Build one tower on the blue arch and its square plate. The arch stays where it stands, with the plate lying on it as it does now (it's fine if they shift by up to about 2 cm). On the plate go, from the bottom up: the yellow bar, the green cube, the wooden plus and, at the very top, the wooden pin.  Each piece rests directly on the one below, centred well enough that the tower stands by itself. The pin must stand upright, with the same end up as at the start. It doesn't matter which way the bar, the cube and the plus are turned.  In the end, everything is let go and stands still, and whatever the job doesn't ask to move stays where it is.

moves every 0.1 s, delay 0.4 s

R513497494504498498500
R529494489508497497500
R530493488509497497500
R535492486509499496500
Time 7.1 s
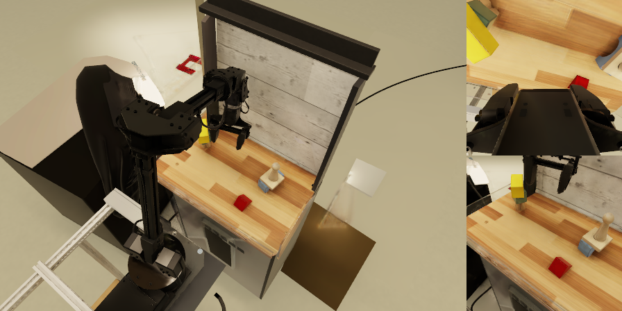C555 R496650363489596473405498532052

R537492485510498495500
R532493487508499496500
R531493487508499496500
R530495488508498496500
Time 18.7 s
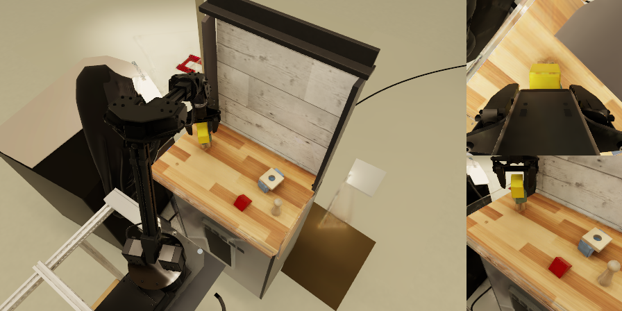C555 R480662382501600500401501485037

R499500500500499501473
R500488501
R500476502501500500490
R513480493502502500490
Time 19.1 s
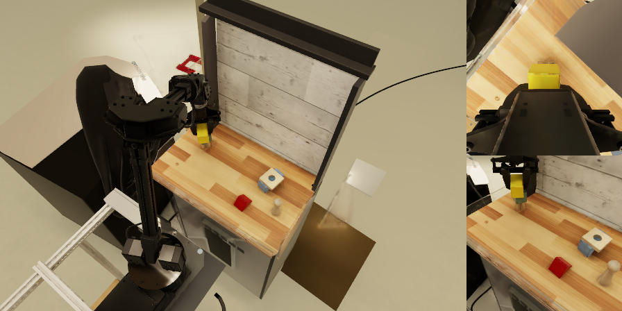C555 R480662382501600500401501485028

R525487487503504500490
R530491483503505499490
R534495479502507499490
R535494479502506500490
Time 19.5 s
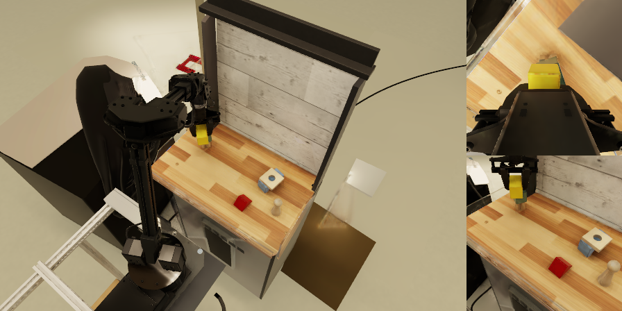C555 R480659380500600497402500482028

R530494483502505500490
R531495482502506499490
R532497480502505500490
R529496481502505500490
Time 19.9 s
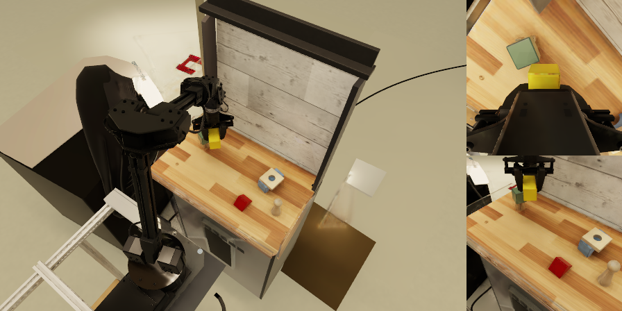C555 R491658373500600498401500486028

R529498481501506500490
R530500480501505500490
R529501481501505500490
R530500480501506500490
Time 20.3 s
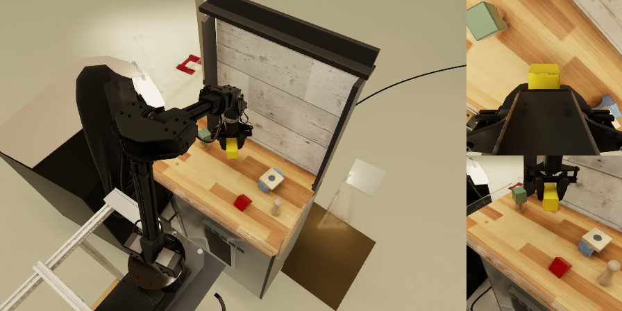C555 R503659365500600498400500491028

R530499482502506500490
R528499485502506499490
R520499490502504499490
R515501492501503500490
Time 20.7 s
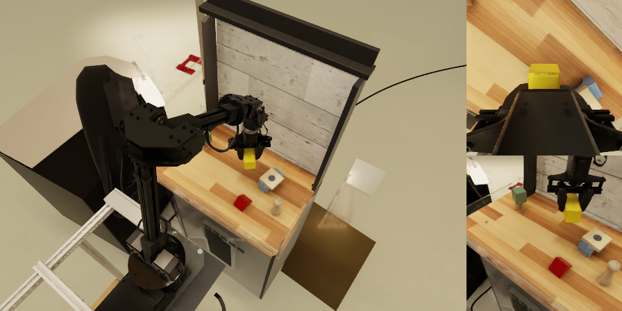C555 R512659359501600498400500494028

R514503492501503501490
R514503492501503500490
R513502494501503500490
R509500497
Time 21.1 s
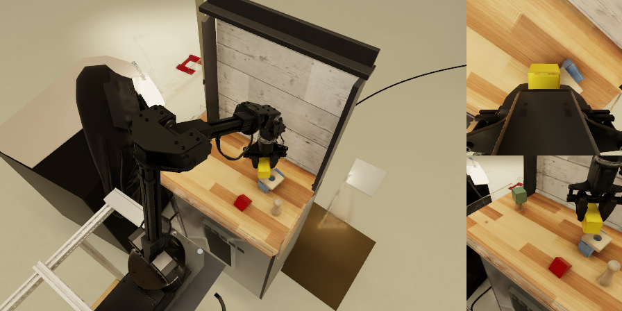C555 R519660353501600499400501498028

R506501499
R503503500
R502505499
R501506499
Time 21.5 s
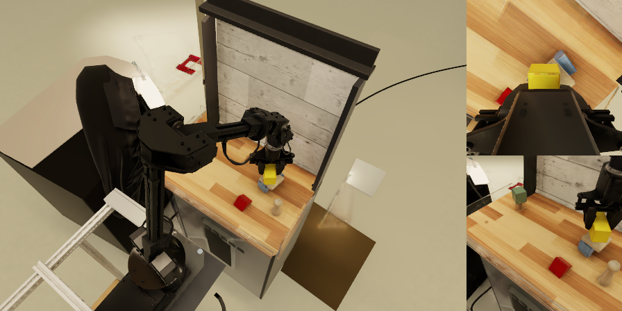C555 R522662350500600498400500500028

R501504499501501501490
R500503498
hold
hold
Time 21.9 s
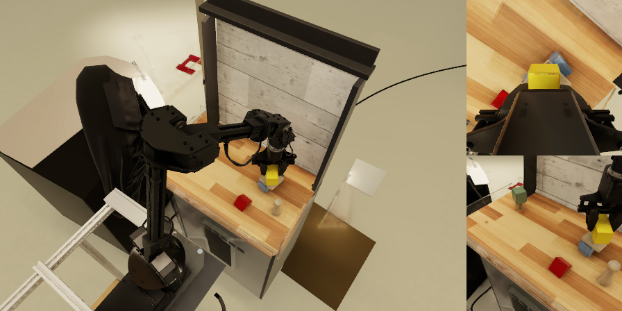C555 R524663351502600500400502500028

hold
R502505500
R504510500
R503508500500501500514
R501503500500501500513
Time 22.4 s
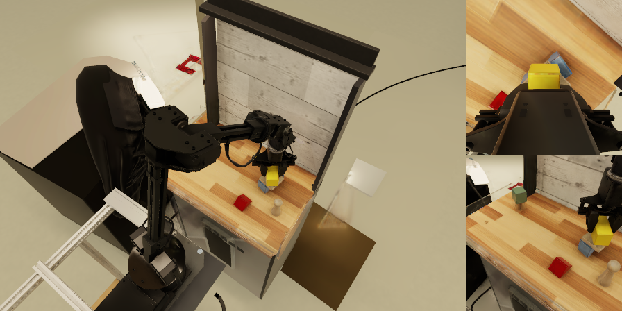C555 R523663351501600500400501500028

R500500500500500500511
hold
hold
hold
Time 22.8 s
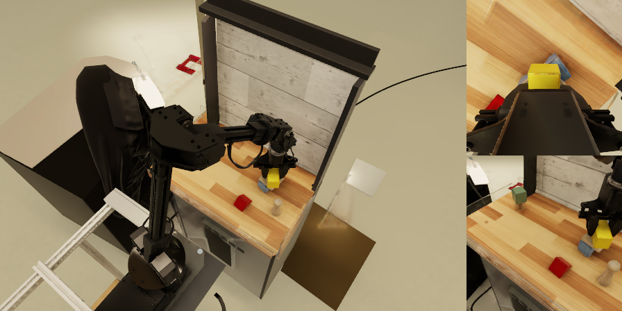C555 R524666351501600500400501501038

R502481500500501500512
R503461501500502499512
R490469509500497498507
R481480520502492496500
R471492521500490499500
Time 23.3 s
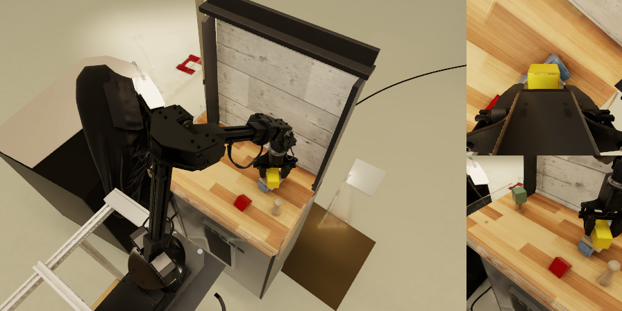C555 R523666350499600498400499501044

R467494524500488500500
R467493524501488499500
R471495520501490499500
R472496521500490499500
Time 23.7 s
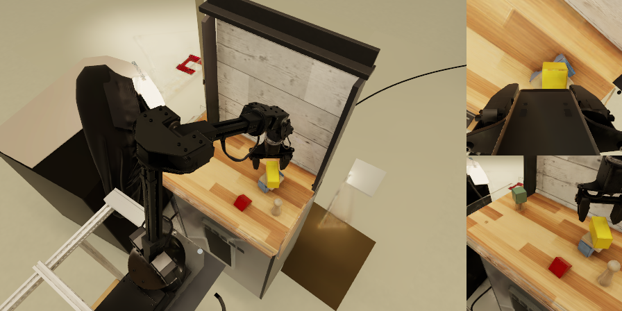C555 R519658355500600499400500496051

R470497524500489499500
R472497523500489499500
R471498522500489499500
R470498524500489499500
